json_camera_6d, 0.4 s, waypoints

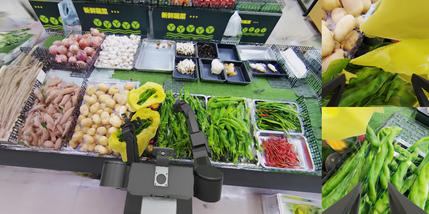R 114 -14 1404, -31 -14 94, 86 -47 21, 39. L -195 105 1294, 6 -31 95, 89 -42 -19, 99. Camera 1327, 2 -54 -84
{"right": {"position": [0.114, -0.014, 1.404], "rotation": [-0.416, -0.870, -0.264, 0.856, -0.472, 0.210], "gripper": 0.039}, "left": {"position": [-0.195, 0.105, 1.294], "rotation": [-0.457, -0.854, -0.247, 0.887, -0.419, -0.192], "gripper": 0.099}}

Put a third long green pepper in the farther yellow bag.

{"right": {"position": [0.118, 0.000, 1.420], "rotation": [-0.300, -0.928, -0.222, 0.906, -0.350, 0.237], "gripper": 0.039}, "left": {"position": [-0.195, 0.105, 1.294], "rotation": [-0.457, -0.854, -0.247, 0.887, -0.419, -0.192], "gripper": 0.099}}
